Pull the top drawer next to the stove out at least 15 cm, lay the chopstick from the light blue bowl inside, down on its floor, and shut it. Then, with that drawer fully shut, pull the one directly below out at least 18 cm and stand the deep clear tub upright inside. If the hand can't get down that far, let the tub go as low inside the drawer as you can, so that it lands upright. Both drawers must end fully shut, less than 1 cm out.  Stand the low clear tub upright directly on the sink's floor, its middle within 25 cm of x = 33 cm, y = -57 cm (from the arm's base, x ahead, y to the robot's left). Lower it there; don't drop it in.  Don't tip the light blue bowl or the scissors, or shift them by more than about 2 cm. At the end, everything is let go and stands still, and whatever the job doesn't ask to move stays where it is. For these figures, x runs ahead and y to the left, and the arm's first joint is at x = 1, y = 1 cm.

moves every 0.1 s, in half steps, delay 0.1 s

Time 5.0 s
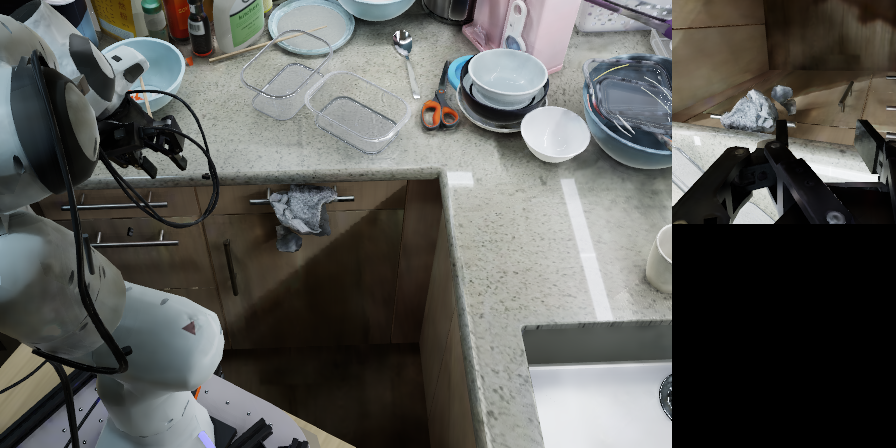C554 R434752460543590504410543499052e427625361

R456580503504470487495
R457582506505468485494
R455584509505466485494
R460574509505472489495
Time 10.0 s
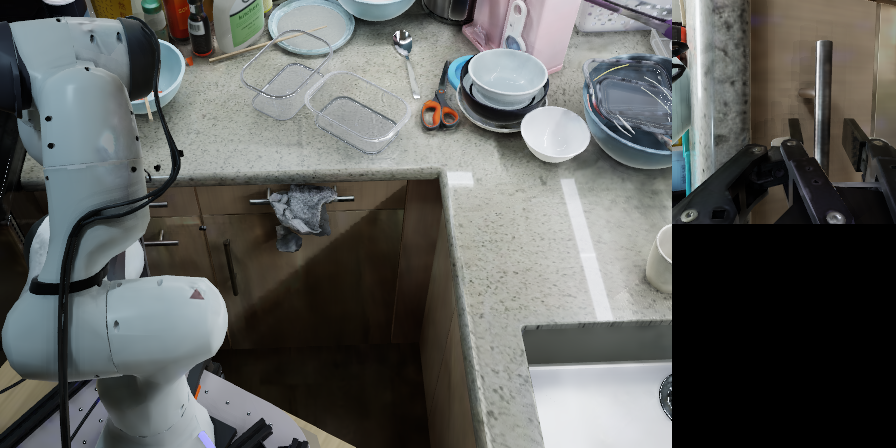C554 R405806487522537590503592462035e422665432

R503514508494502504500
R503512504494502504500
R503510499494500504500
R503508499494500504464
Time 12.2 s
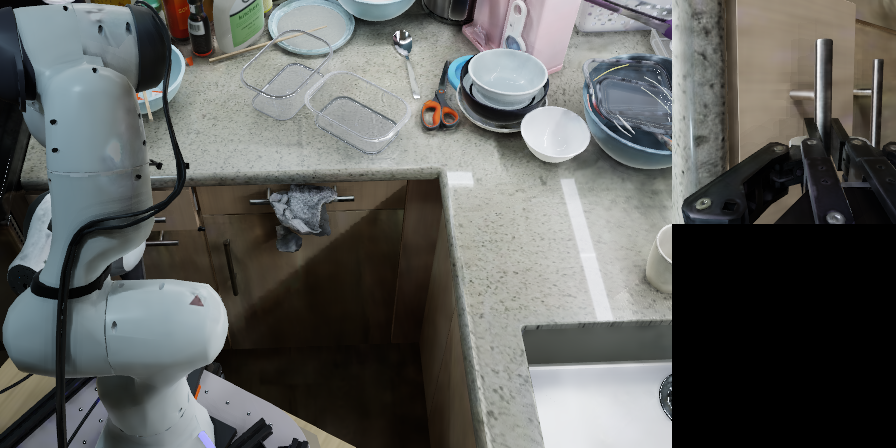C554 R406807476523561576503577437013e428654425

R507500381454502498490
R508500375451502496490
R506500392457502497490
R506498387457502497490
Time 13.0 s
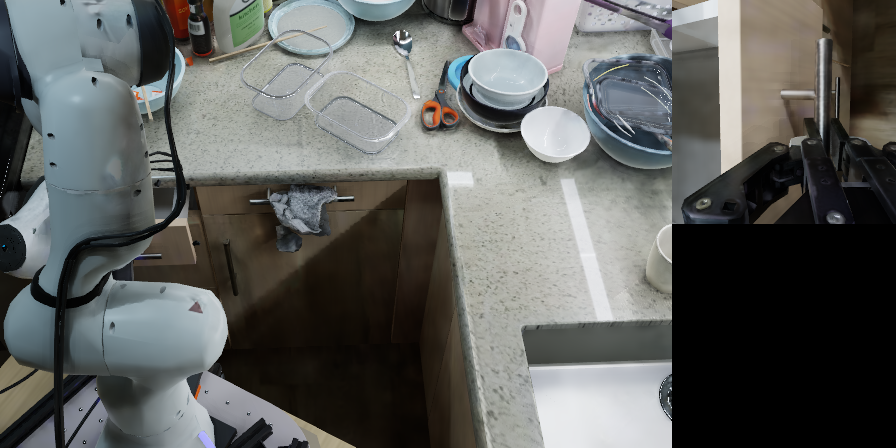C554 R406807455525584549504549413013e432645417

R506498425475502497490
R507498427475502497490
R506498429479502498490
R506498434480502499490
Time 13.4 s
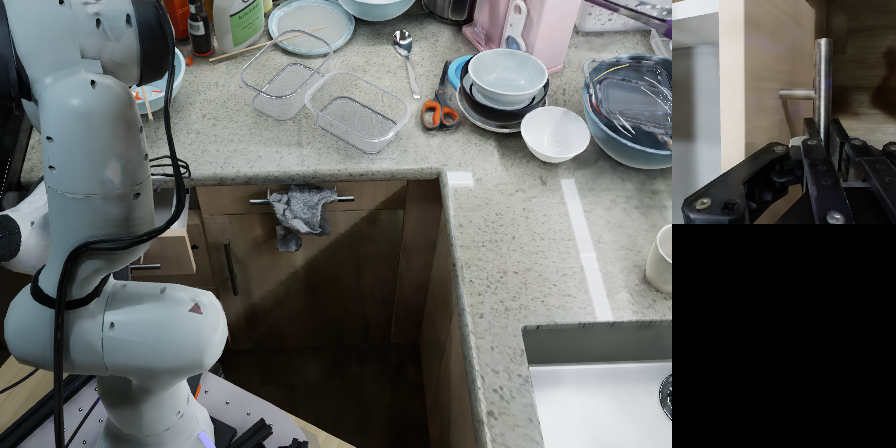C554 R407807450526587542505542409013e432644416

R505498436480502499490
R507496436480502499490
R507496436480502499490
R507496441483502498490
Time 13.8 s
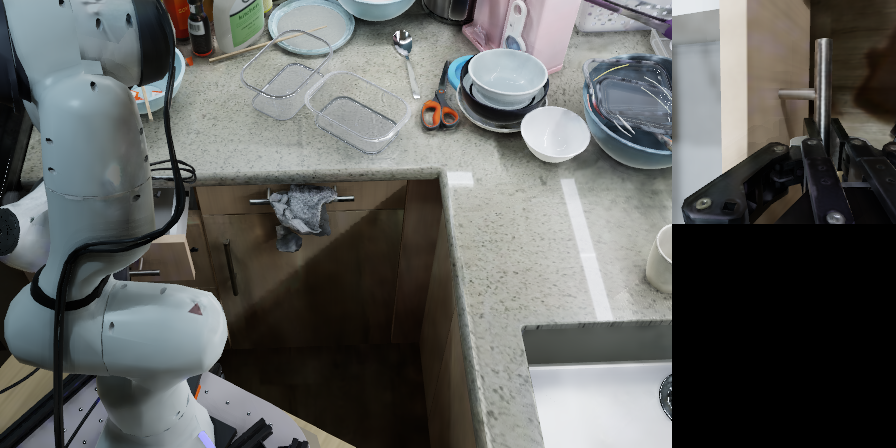C554 R407807446526590536505536407013e433643415

R506496447487502498490
R505496453489502499490
R505496458491502500490
R504496460491502500490
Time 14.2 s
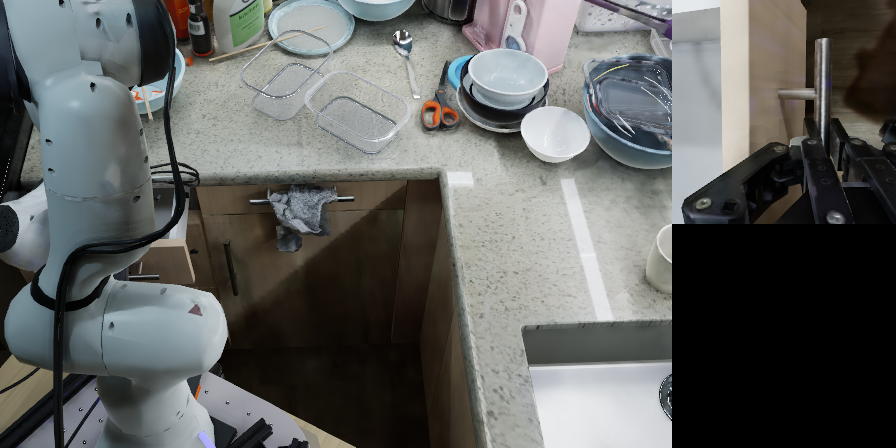C554 R407807445526590534505534406013e433642414

R506496461492502498490
R504496464494502499490
R504496473
R504496487
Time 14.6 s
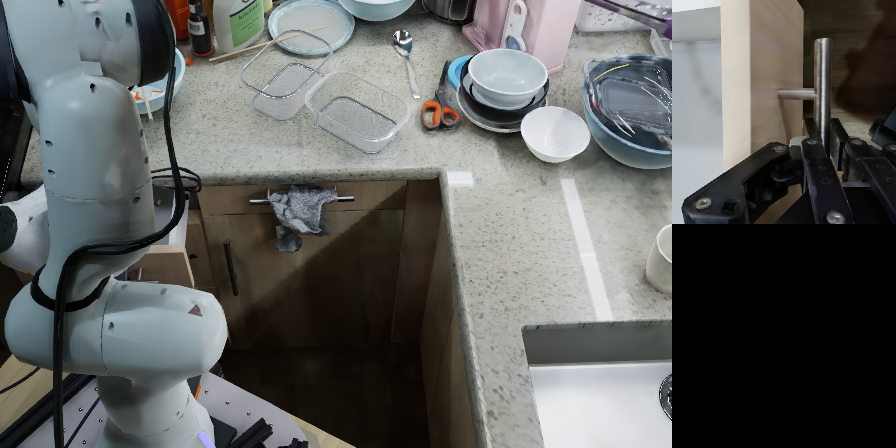C554 R407807440526592531504531405013e433642414

R504496500
R504496511
R503496512
R502496514
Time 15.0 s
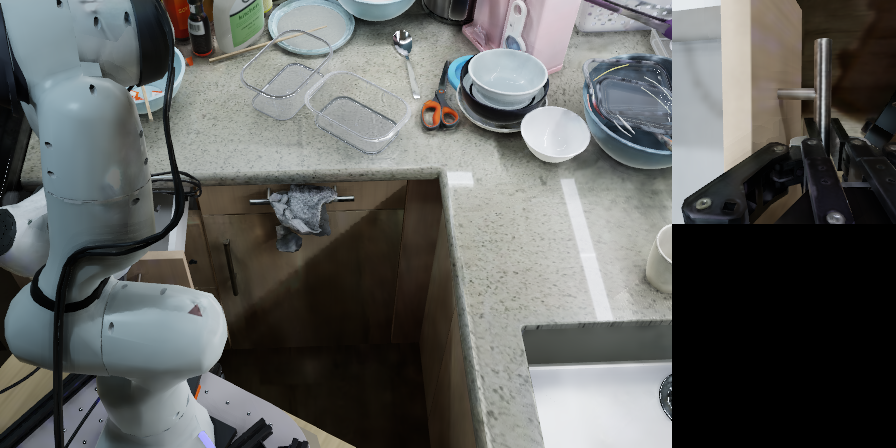C554 R407807438526592530504529405013e433641413

R502496514503500499514
R502496514503500499509
R502496514503500499509
R501498512
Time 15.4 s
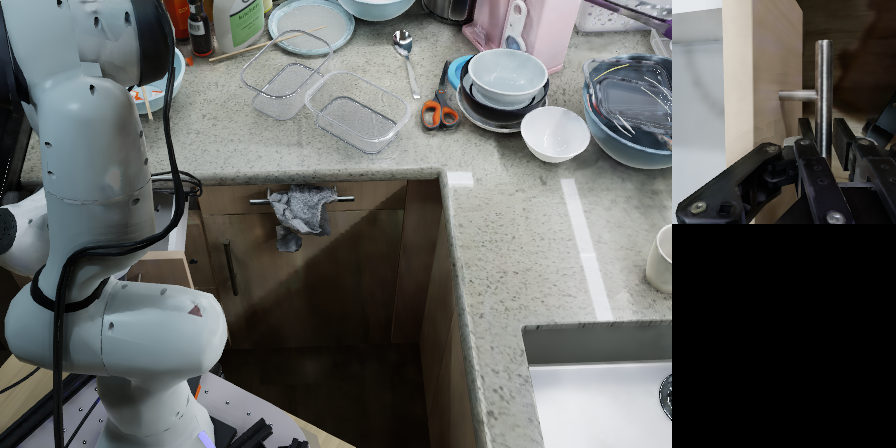C554 R408807438526592529504530405021e433641413

R499498511
R497500510
R497500510
R497500510
R497500510
R497500510
R491458500503504499500
R484416488503508499500
R494394495502522501500
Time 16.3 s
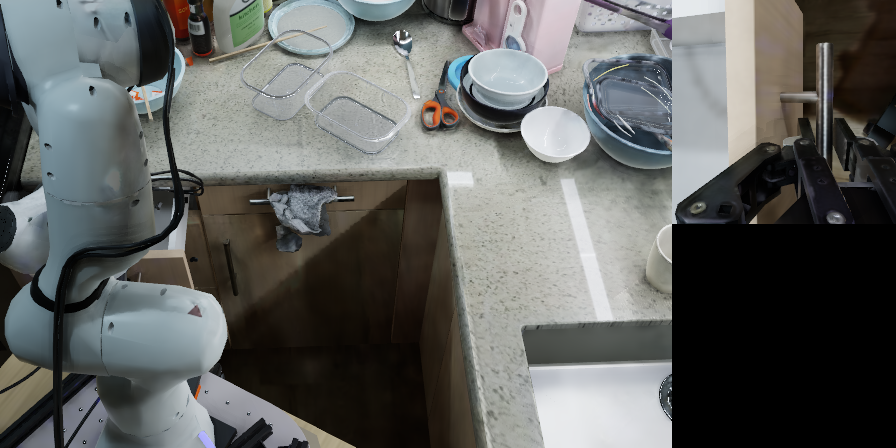C554 R407805439528592528502529404022e433639408

R509384500503534499500
R531396509503542499500
R547414509500548500500
R548430515496550503500
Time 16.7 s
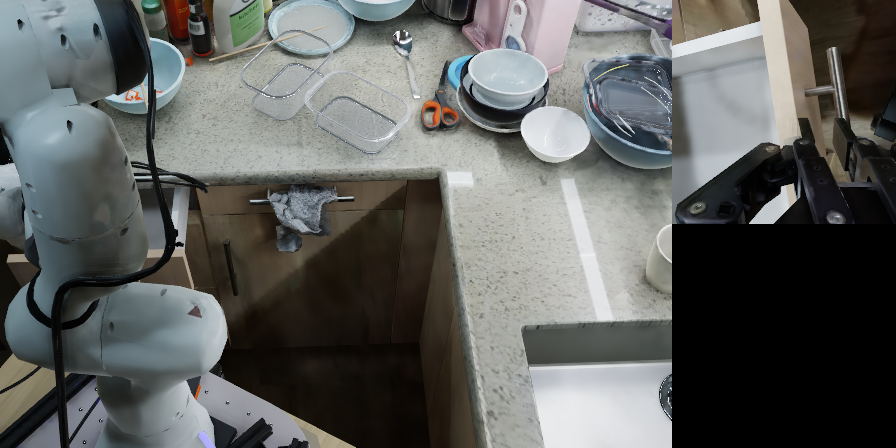C554 R407789444534591524483531406022e431630393

R546440525494550504500
R537442543491550505500
R532442558489550504500
R525440577488550505505
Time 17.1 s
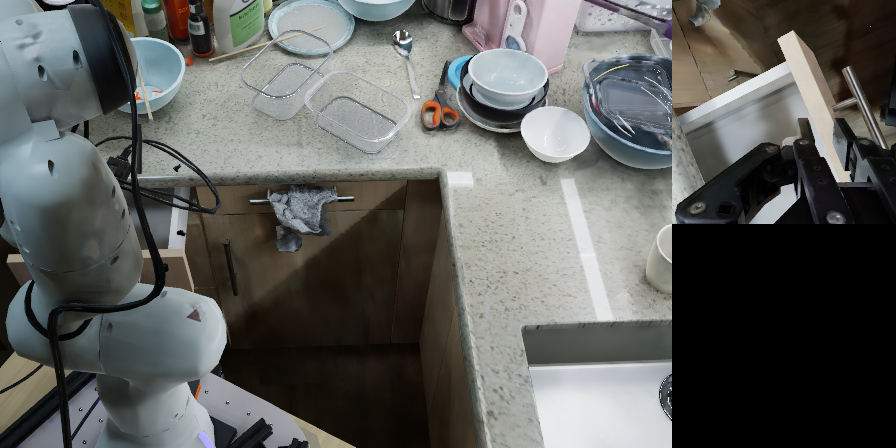C554 R413778451536592513459528413022e431627383

R519442589486550506505
R515450588483546507507
R509462582482540509500
R503476575480536508500
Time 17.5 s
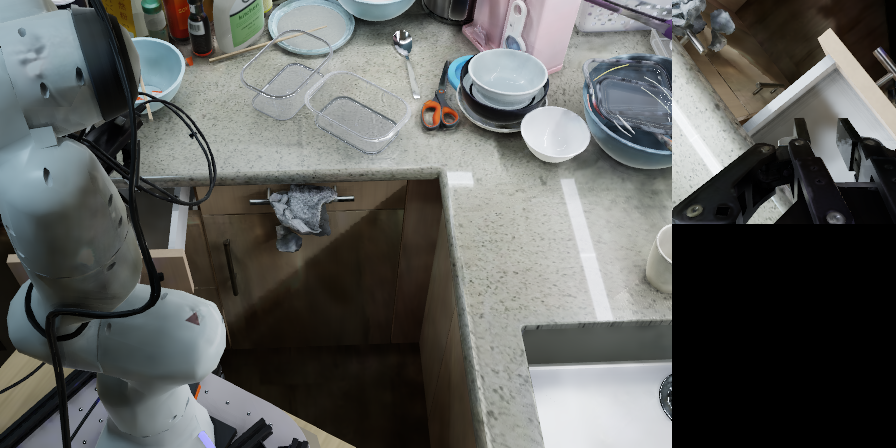C554 R416765466534594503439525425030e432627383

R498498546483526507500
R495504547480526508500
R493502550480526508500
R495492564480530508500
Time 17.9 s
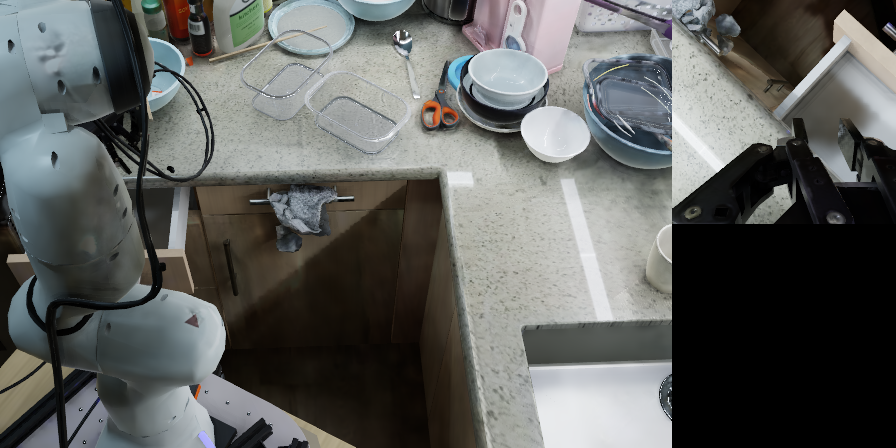C554 R416760476531595495429520432030e434628389

R496500549483522507500
R494500553482524509505
R492500556482526509505
R493494568480530510500
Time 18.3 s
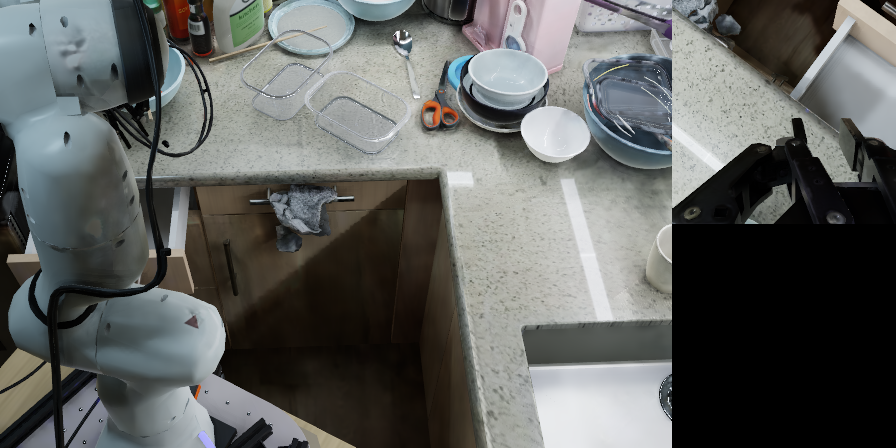C554 R417755485527596489422515440035e436631396

R493502550483524507500
R493504555482526509500
R493504559482530509500
R493498565482532509500
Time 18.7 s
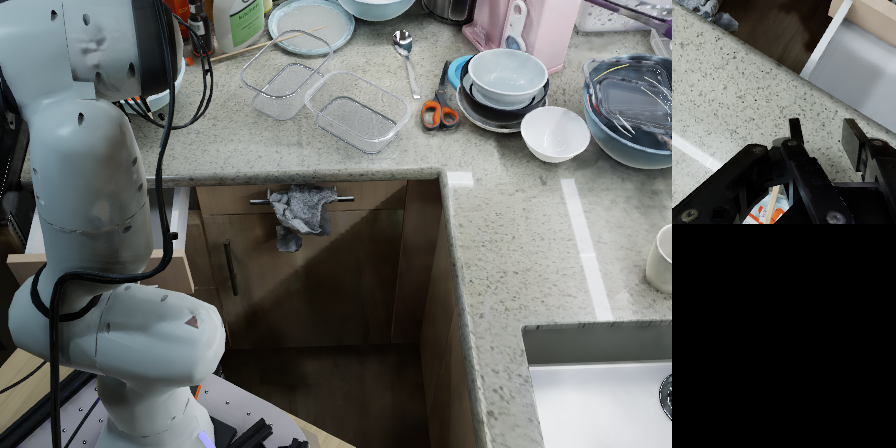C554 R417749495522596483416510447035e438635403

R492504554483528507500
R491510547484526506505
R490516539485524504505
R488518534485522504500
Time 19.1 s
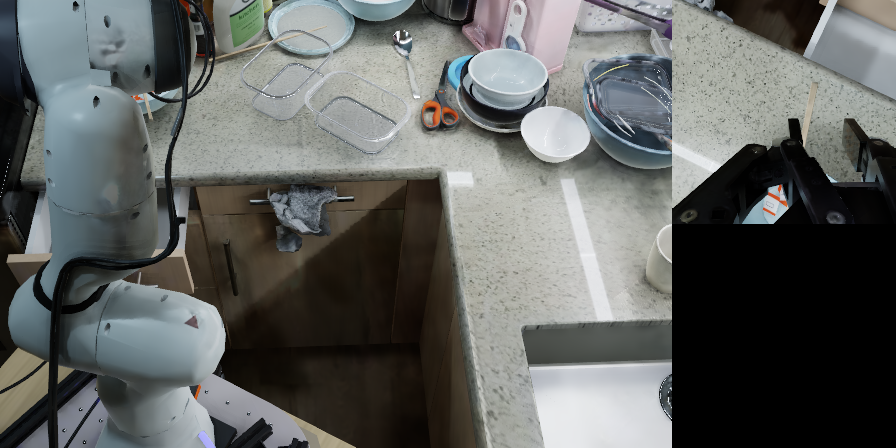C554 R417744504517596478411506455040e440639410

R488520530485522504500
R489522523486520502500
R489524517487518500500
R489526513488516501500
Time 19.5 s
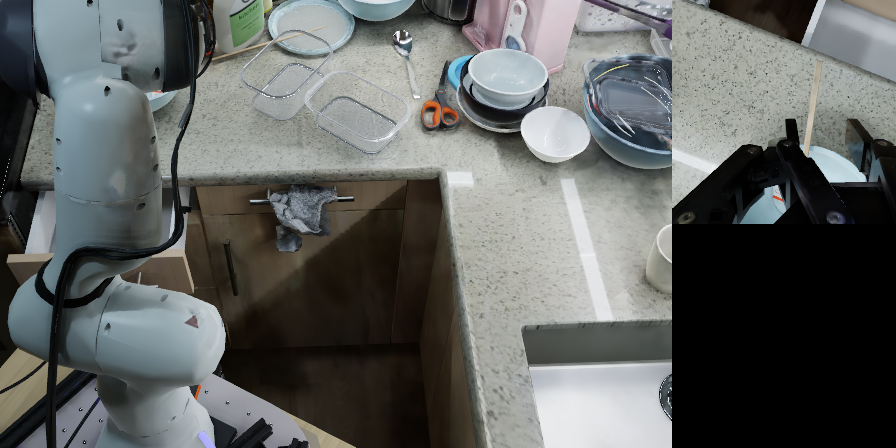C554 R417742509514596475408503461040e441642415

R488528510488514501500
R491528509488514501500
R491526509487514500500
R492530503487512498500
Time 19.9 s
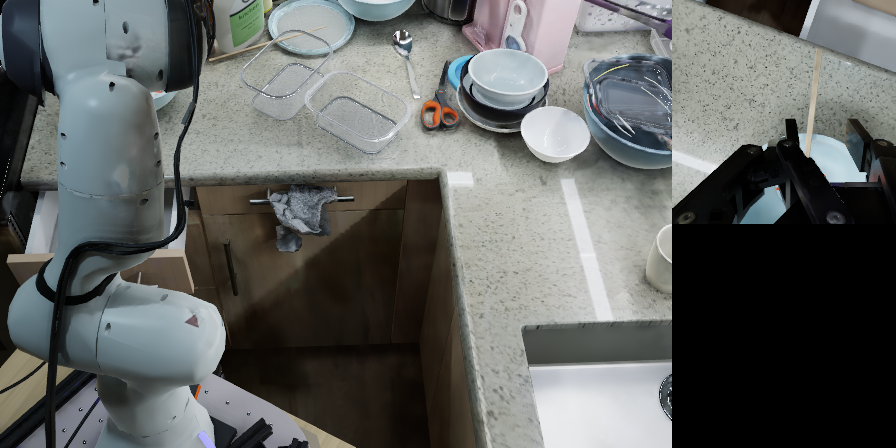C554 R417740512512596474407501463040e441645417

R492534498489512499500
R492536494489510499500
R494536490489510499500
R494536490490508497500
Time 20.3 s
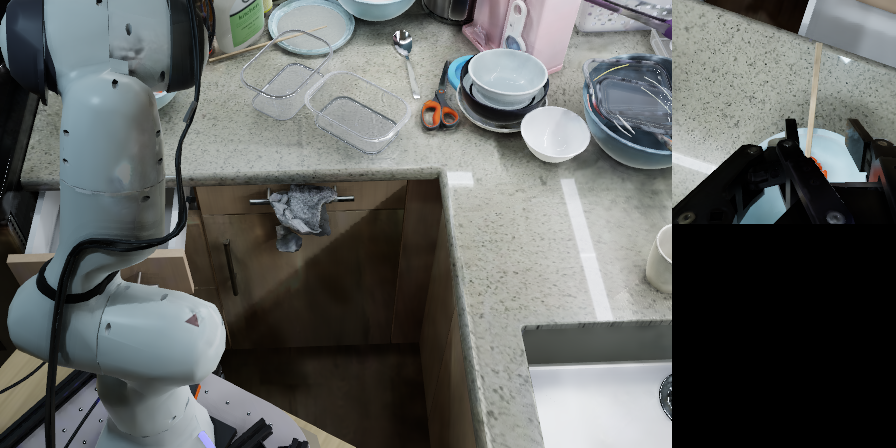C554 R417740513511596474407501464040e441646419

R492536489490508497500
R493532492492508498500
R495524496494506499500
R498510499
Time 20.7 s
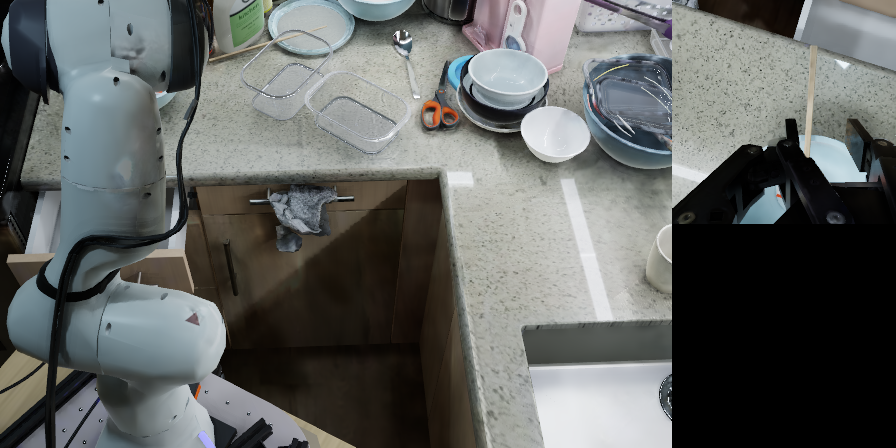C554 R416745512511595469405500468040e441648421

hold
R502492501
R501492498
R501494498
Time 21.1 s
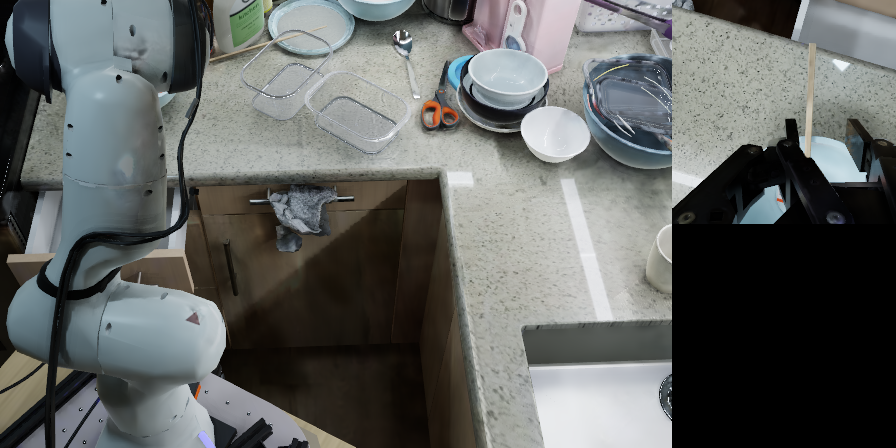C554 R416745512510594469405500469040e441649422

R500498496
R500498496
R503498495
R503498495
R503498495
R503498495
R503498495
R503498495
R503500495
R502500496
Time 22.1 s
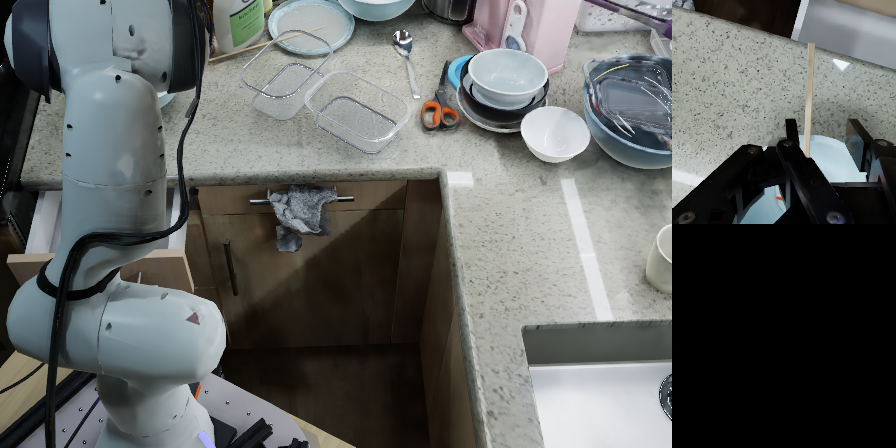C554 R416744512510594469405500468040e440649422

hold
hold
hold
hold
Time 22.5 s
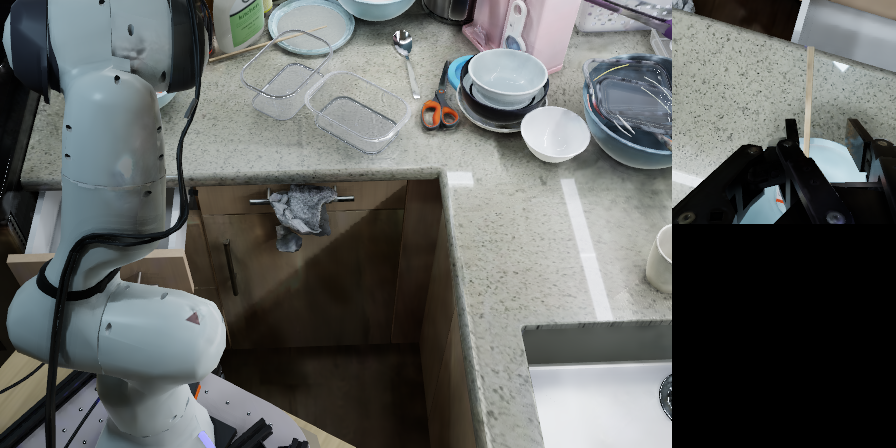C554 R416744511511594468405500468040e441649421

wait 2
R503524495
R506546487
R510568480
R509578478
R509574478
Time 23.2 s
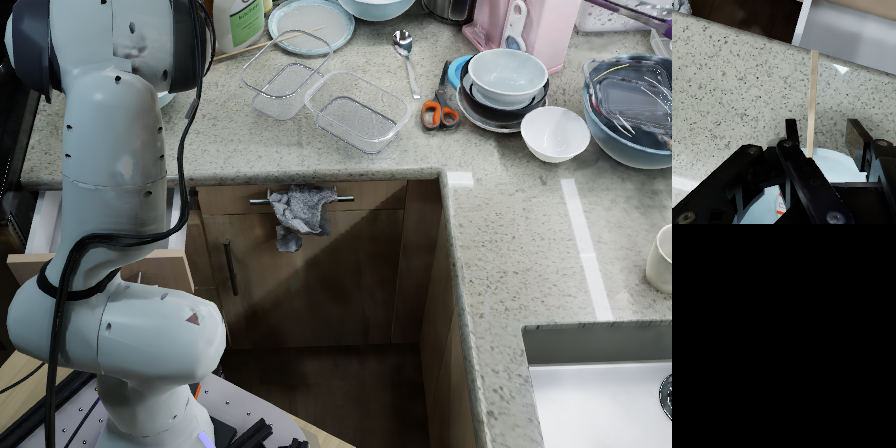C554 R417752509511594467405500468040e441649421

R507566481
R504552487
R504542493
R501526498
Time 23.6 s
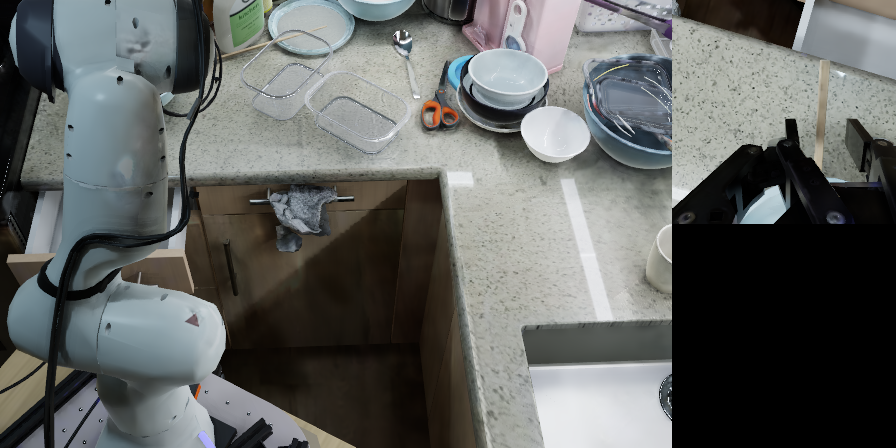C554 R418760505510594467405499468040e442649421

R500516504
R500508509
R499504511
R499502511
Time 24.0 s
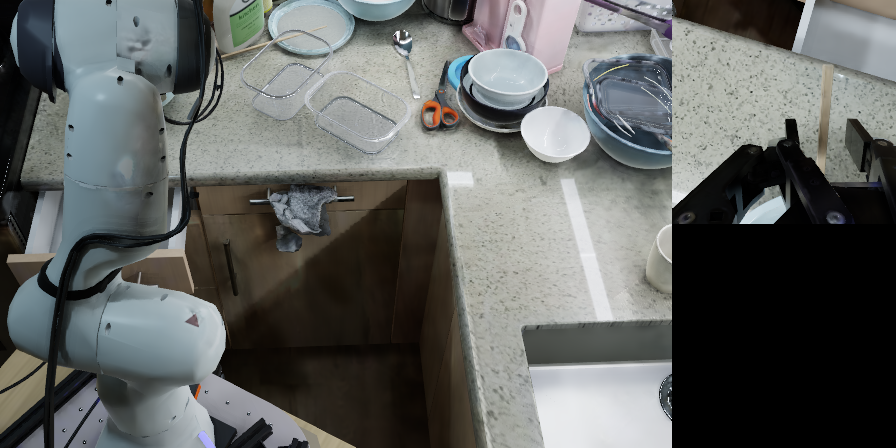C554 R418762504510594467405499468040e442649421

R500502509
R501502507504502497460
R502502505504502497460
R501502503501500498463
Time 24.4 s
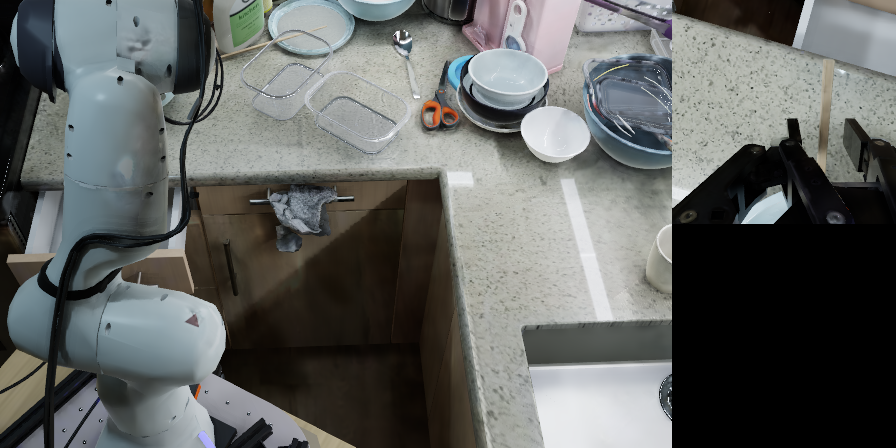C554 R418762505510594468405500469026e442649421

R500500500501500498474
R498500499500500500484
R498500499500500500494
R498500499500500500494
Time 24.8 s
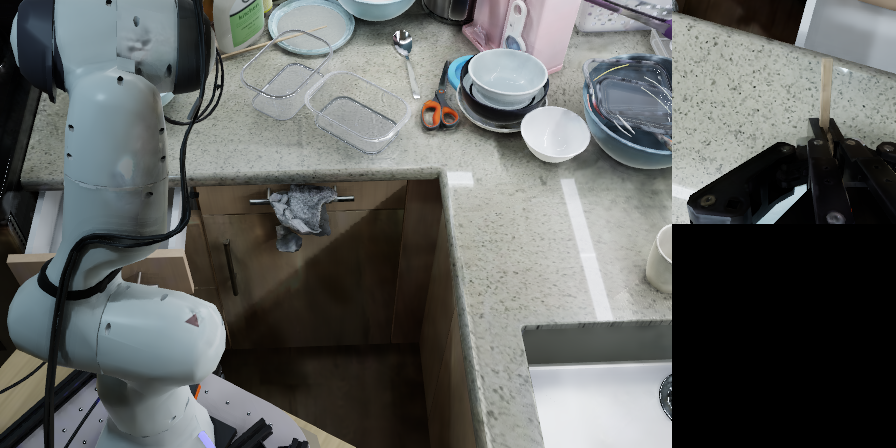C554 R418762505511594469405500469006e442647420

R498500499500500500494
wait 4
R505470485
R511440468
R517412452
R519392438
R512414444
R506444456496498505494
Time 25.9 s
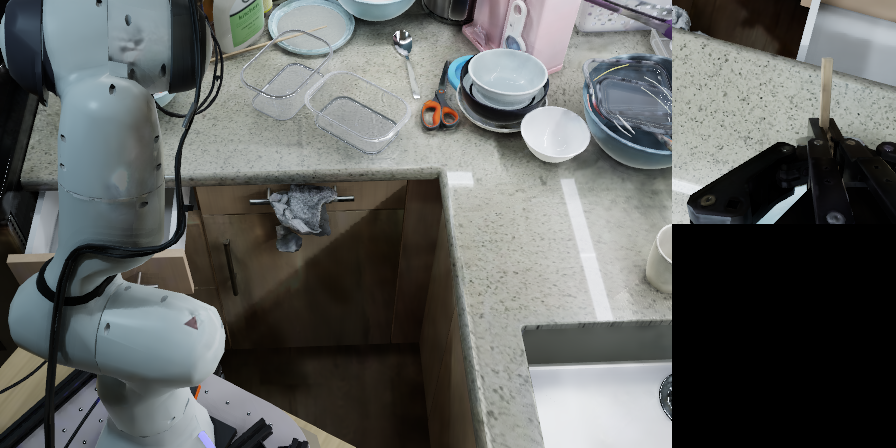C554 R421750501512595471405503470006e442642414

R502474470493496505494
R497494479493496505494
R496500485492496507494
R496498489492498507494
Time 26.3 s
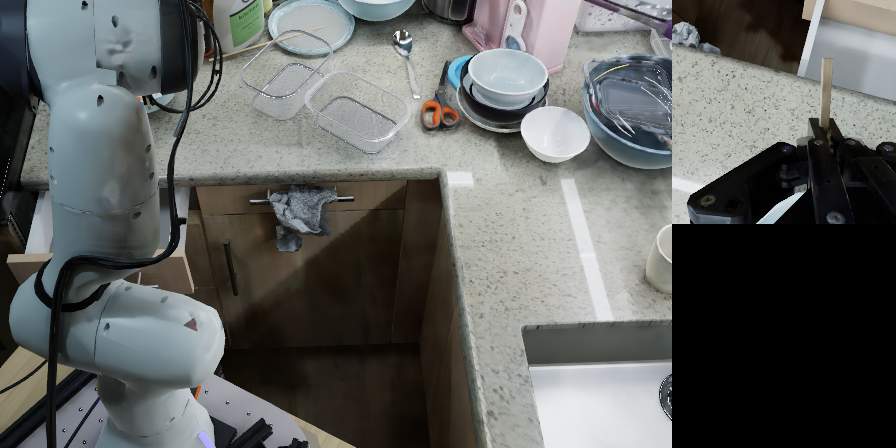C554 R421748498512595471405503470006e442639410

R496496494495498506494
R498494499
R497494501
R496494503
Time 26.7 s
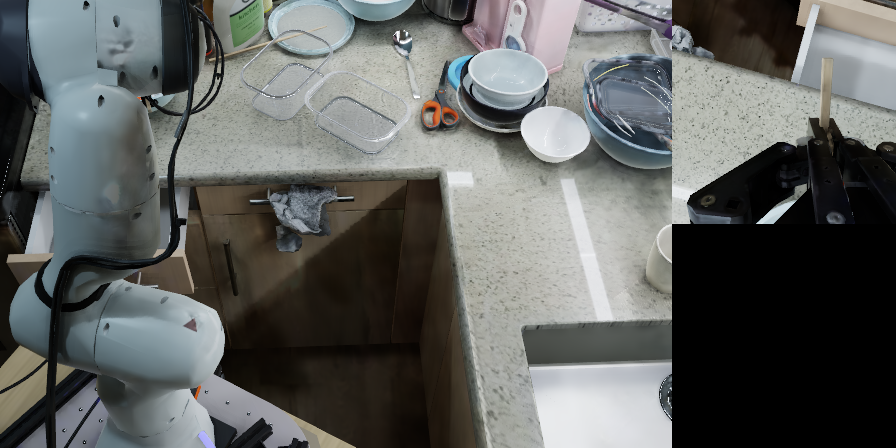C554 R421748497510594469405500469006e442639410

R498496504
R498496504
hold
hold
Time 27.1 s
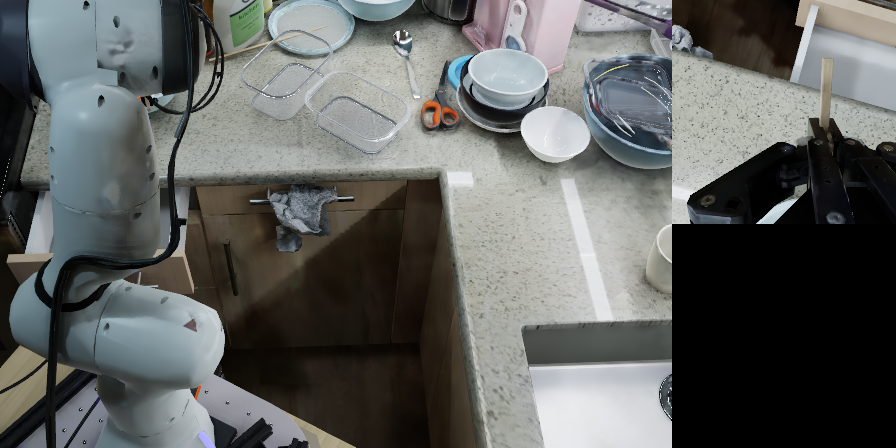C554 R421747497510594469405500469006e442638409

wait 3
R498500472503494499494
R497500443507486499494
R496498413510480498494
R500498422512484499494
R506496414514482498494
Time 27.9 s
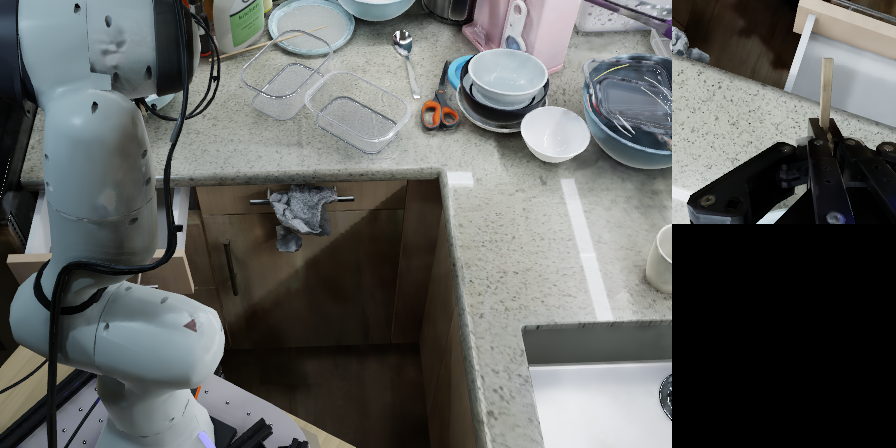C554 R419747490512595470407500462006e440635403

R509498409516480499494
R512500399519478498494
R511500419516482499494
R513502415517482497494
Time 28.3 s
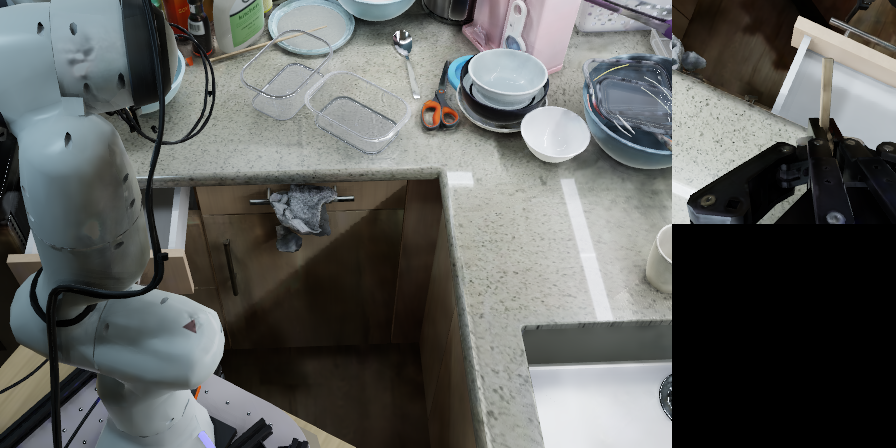C554 R418746478514596475411501454006e437629391

R512504412514480498494
R510510402514478498494
R510508425514482498494
R508516424511480496494
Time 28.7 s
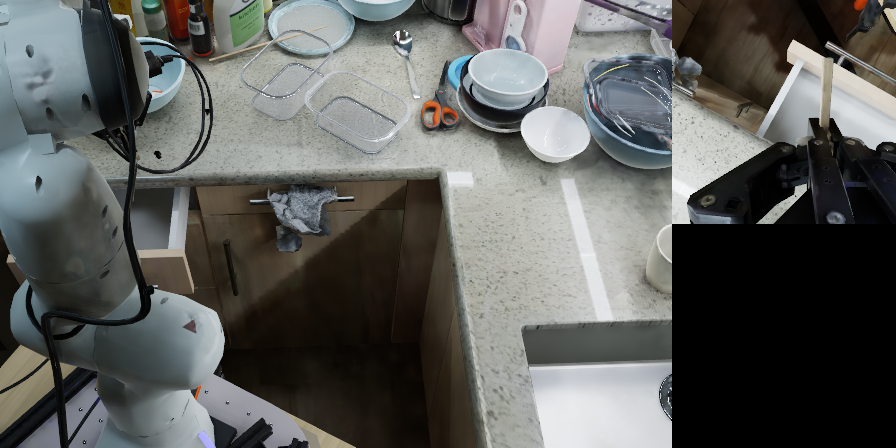C554 R418747466517596479416503446006e433626378

R506526423506478496494
R504536415504476497494
R502530436505482498494
R504542442499482497494
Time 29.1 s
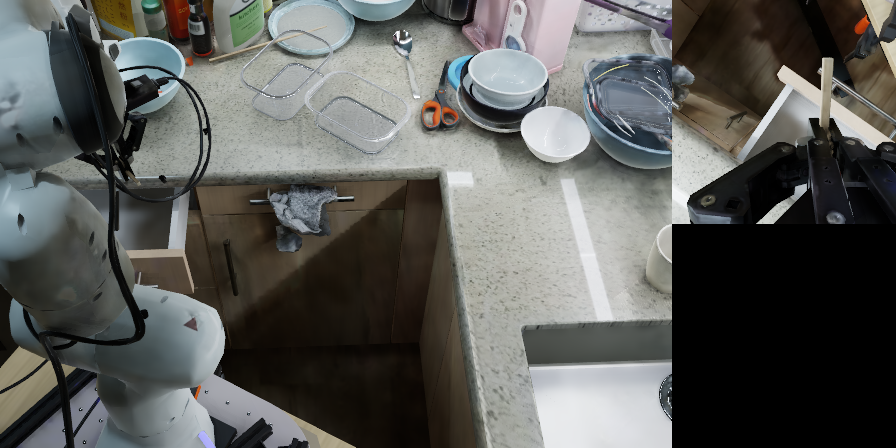C554 R418751455520596479422503438006e430625370

R502554445493480496494
R500568445487478496494
R499558462491484496494
R497570474489484495494
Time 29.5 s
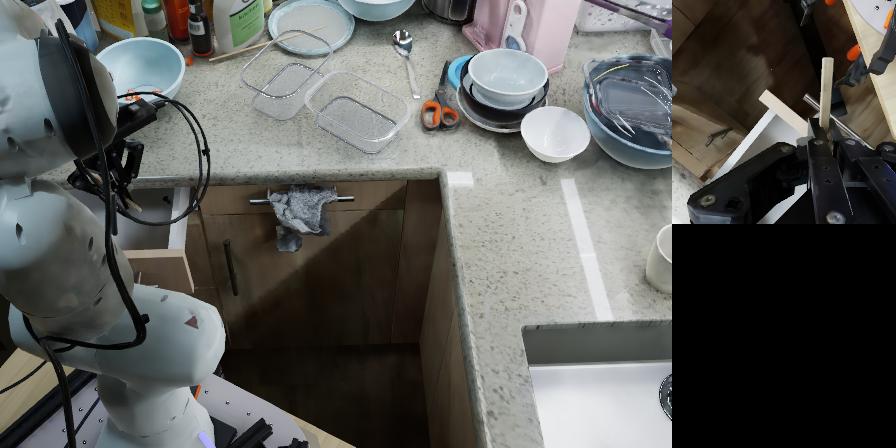C554 R418758445524594474427500432006e429625370

R496582485485484495494
R494598486479484492494
R485608504482490491494
R474614525487496489494
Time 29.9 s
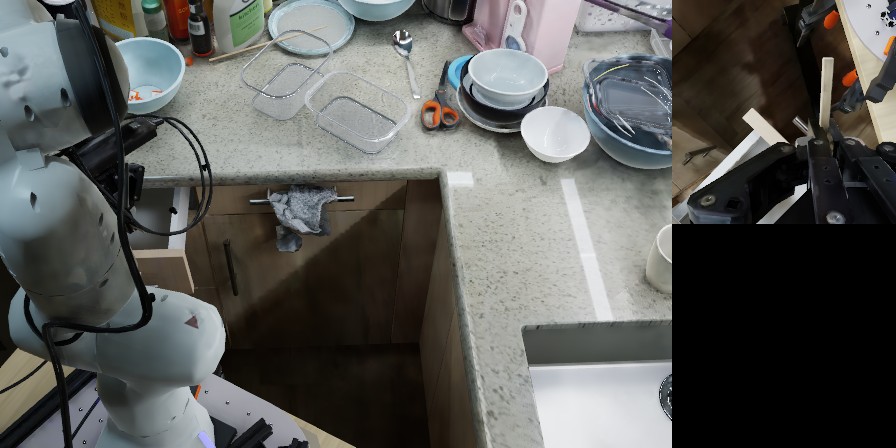C554 R420767440531589467433496426006e431627380

R467606540494500490494
R460594563504504491494
R456582581513508491494
R462564582517510493494
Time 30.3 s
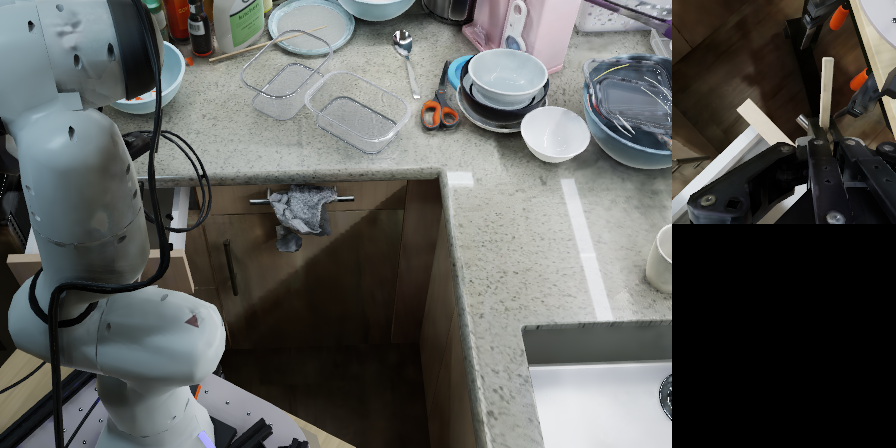C554 R416779446536587466433499426006e435632398

R463554589523512494494
R464548596529512492494
R468542589527512491494
R465552585529516496494
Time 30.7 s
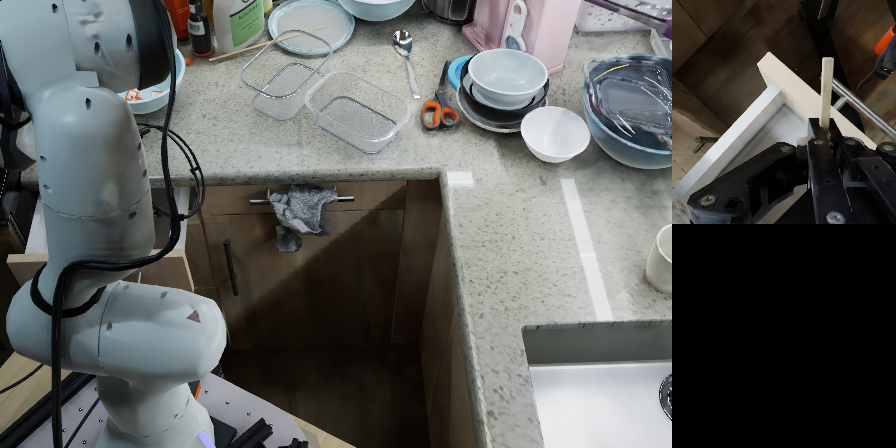C554 R413784457538588472429509430006e435638408

R463564584532520502494
R470560570529516505494
R475574550526520515494
R473586536526522524494
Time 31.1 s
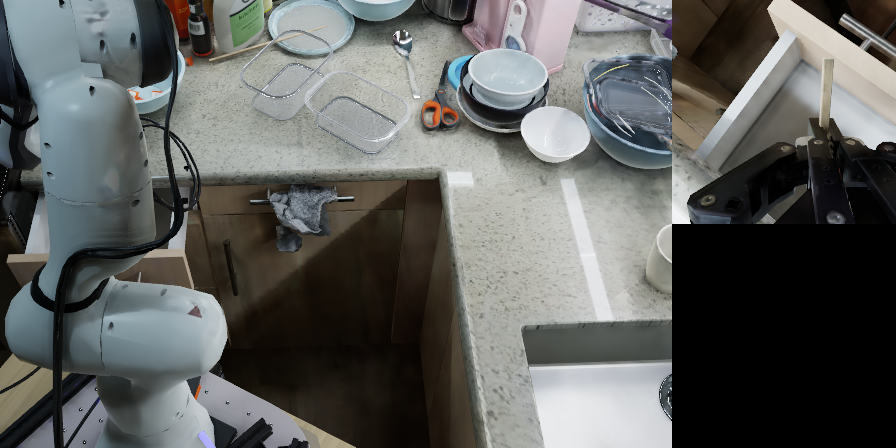C554 R409790467534592481423516438006e435642414

R475596519526524533494
R481598502524524536494
R487578491517520528494
R488566488515518528494
